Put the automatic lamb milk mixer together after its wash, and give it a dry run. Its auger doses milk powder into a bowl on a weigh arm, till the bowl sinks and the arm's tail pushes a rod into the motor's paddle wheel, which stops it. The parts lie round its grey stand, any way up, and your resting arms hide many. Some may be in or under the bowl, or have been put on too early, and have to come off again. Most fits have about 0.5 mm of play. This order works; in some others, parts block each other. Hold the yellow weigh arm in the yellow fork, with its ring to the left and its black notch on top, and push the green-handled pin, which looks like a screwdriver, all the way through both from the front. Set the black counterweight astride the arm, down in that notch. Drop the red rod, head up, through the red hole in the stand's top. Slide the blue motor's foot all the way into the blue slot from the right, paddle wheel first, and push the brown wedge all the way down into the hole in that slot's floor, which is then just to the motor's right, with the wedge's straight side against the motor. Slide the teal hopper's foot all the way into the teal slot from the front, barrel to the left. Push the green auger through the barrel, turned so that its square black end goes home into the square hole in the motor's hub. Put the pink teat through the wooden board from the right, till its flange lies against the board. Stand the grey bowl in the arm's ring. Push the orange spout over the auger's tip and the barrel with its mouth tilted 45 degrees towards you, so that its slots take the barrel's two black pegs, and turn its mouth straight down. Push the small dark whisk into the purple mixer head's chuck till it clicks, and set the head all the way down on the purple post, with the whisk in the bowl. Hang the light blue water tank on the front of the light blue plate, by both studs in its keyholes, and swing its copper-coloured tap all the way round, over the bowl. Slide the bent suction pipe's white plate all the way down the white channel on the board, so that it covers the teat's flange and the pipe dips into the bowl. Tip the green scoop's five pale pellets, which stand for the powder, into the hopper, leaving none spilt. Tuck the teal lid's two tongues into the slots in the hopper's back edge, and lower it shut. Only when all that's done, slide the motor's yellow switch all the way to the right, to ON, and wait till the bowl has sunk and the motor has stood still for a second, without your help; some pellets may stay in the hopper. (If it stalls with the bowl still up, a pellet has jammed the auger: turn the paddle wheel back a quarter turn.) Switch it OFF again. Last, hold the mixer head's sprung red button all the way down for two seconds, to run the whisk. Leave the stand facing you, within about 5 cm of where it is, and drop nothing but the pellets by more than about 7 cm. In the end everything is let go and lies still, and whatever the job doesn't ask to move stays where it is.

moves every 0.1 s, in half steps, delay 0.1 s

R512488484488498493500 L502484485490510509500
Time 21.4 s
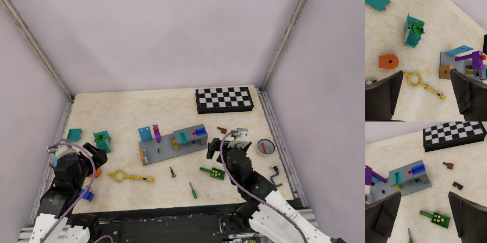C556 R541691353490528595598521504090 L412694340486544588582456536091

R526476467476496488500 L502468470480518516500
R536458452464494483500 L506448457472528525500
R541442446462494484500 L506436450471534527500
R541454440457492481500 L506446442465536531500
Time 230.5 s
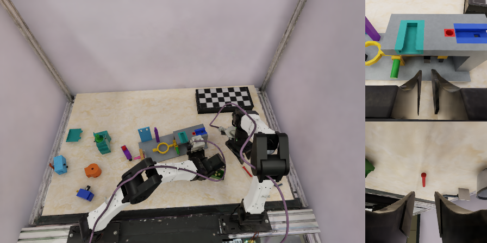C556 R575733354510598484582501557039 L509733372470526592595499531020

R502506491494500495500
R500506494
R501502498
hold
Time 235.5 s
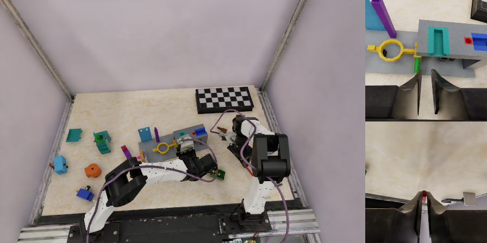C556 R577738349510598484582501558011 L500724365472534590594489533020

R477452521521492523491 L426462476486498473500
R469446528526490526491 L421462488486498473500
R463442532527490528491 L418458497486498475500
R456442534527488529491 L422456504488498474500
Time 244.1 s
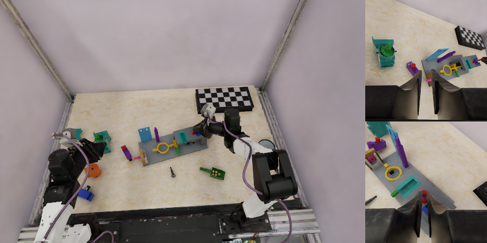C556 R515709385415526545546497589011 L419688352517525595588453497020

R500508500
R498512501
R498514501
R500500500
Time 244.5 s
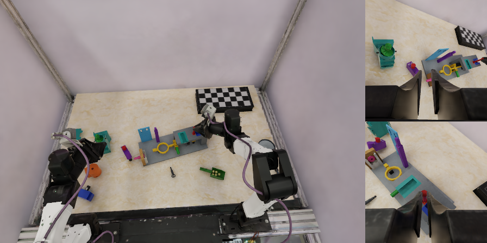C556 R515709385414525545546497589011 L419688352517525595588453497020

R500500500500500500490
R500494500
R500494500
R500498500
R500502500
R500508500
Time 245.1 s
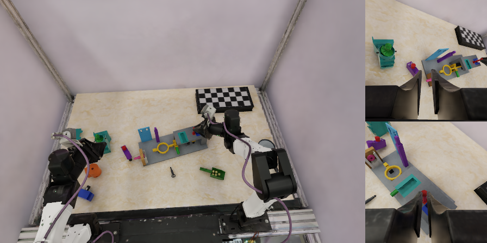C556 R515710385414526545546497589011 L419688352517525595588453497020

R501514502
R499516502
R499516502
R498514501
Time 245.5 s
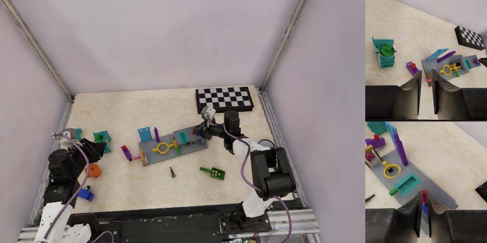C556 R515713385414526545546498589011 L419688352517525595588453497020

R498512501
R498508501
R498504501
hold
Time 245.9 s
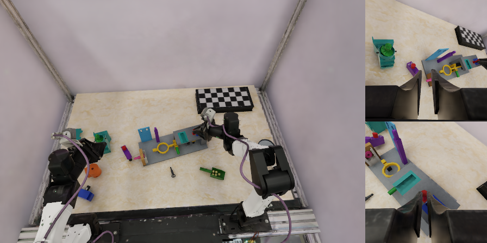C556 R515715385414526545546497589011 L419688352517525595588453497020

hold
hold
R498500501500500500526
R498500499502500499526
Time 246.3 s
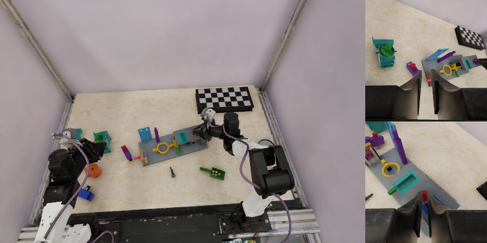C556 R515715385414525545546497589011 L419688352517525595588453497020

R498500499502500499523
hold
hold
hold
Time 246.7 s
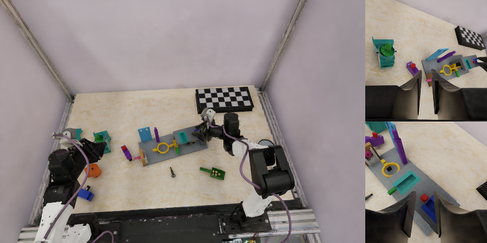C556 R515715385414525545546497589035 L419688352517525595588452497020

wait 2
R508498500
R514496498
R521494492
R526490488
R521486487
R516480485
R511478482
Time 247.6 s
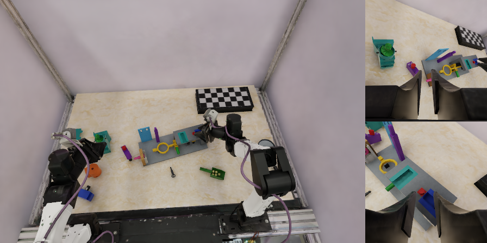C556 R518715385416526547548497588035 L419688352517525595588452497020

R515482479
R517484478
R517486478
R515486479498494501500
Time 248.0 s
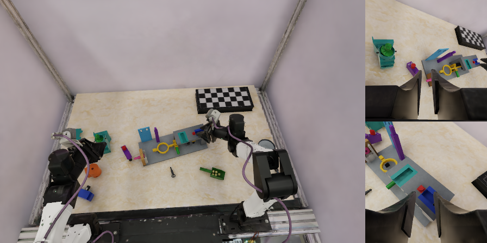C556 R521714384416526547548496588035 L419688352517525595588452497020

R509488481498494501500
R503488482498494501500
R500488485501494502500
R498488486
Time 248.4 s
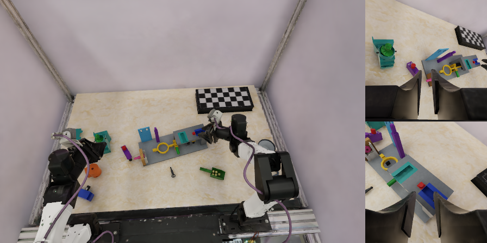C556 R522714383416526547548497588035 L419688352517525595588452497020

R499488488
R499486490
R500488492
R500492494
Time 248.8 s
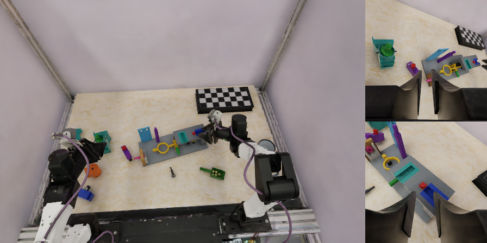C556 R522713382415525546547496588035 L419688352517525595588452497020

R499498496
R499504498
hold
hold
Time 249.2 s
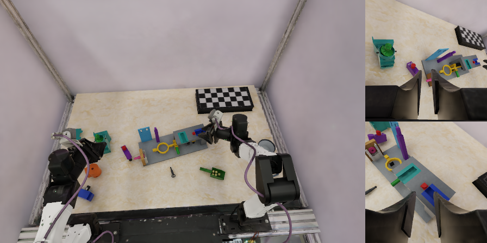C556 R522712382414525545546496589035 L419688352517525595588452497020

hold
L495508491495512512540
L493518483490522524540
L490526474487534533530
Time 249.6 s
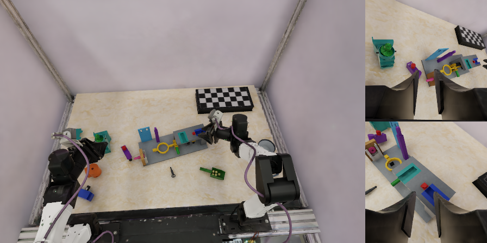C556 R522712382414525545546496589035 L419688352518525595589454496045

L490534467484540538500
L496542459481544541500
L504544455481548541500
L504544451481550541500
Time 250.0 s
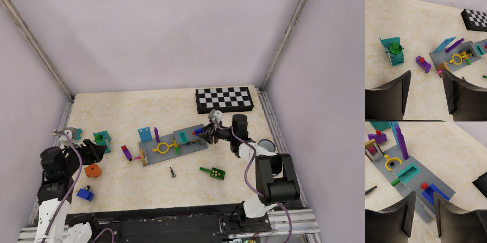C556 R522712382414525545546496589035 L415690349525534591594469486061

L502544449480550539500
L499544448478550540500
L501546446478550538500
L500544444478550538500
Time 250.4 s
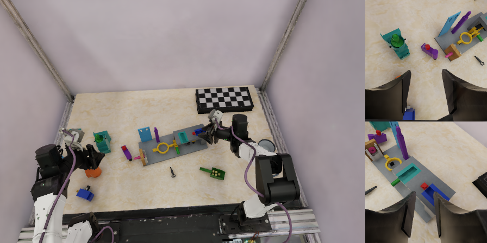C556 R522712382414525545546496589035 L414694345533547582594486470061

L501544439480548537500
L500542437479548535500
L500542437479548535500
L499540440479548535500
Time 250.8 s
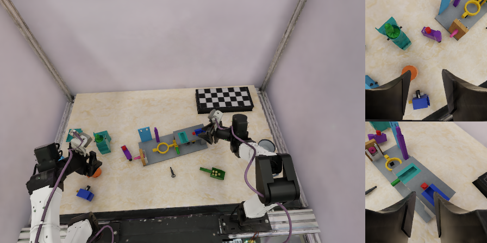C556 R522712382414525545546496589035 L412699339537561570588501453061

L499540440479548535500
L495540439477544536500
L492540438475544536500
L492540438476544538500
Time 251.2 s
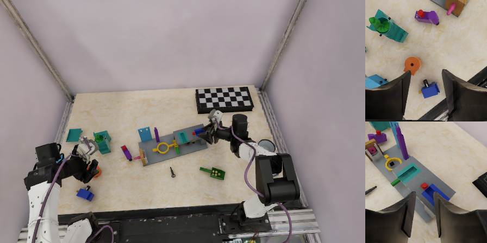C556 R522712382414525545546496589035 L410703334538572558576512436061

L492540438476544538500
L494540437475544536500
L492538438475544536500
L491540440473542537500
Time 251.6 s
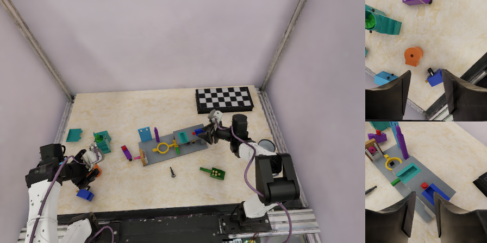C556 R522712382414525545546497589035 L408707329532583546560520422061

L491542440473542537500
L490544438471542538500
L488548437469540538500
L489554434469540536500
